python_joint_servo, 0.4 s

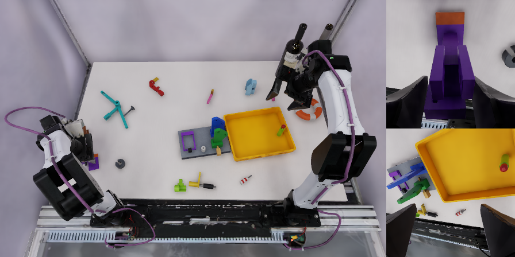R joints -5 98 100 -72 -19 16, 351 -269 233, 34 30 -89, -23 -89 -39, 84. L joints 37 79 49 -47 6 23, 191 446 76, 24 5 -97, 23 -97 1, 50. Camera -170 12 970, 49 3 -87, 1 -100 -3
right.servo_j([-0.092, 1.714, 1.754, -1.263, -0.327, 0.286])
right.gripper.move(0.084)
left.servo_j([0.650, 1.386, 0.862, -0.817, 0.102, 0.403])
left.gripper.move(0.050)

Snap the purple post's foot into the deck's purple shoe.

left.servo_j([0.650, 1.386, 0.862, -0.815, 0.102, 0.403])
left.gripper.move(0.010)
